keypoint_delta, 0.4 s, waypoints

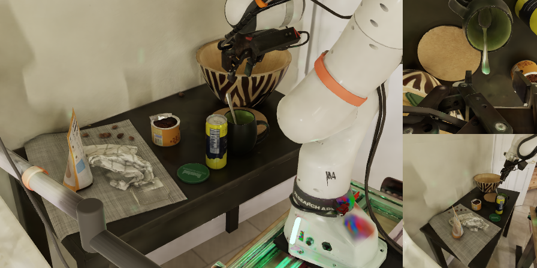R 100 626 1318, -14 97 21, -81 1 -58, 55. Camera 855, 0 52 85, 100 0 0

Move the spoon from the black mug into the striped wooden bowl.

R497531510499498510489496510
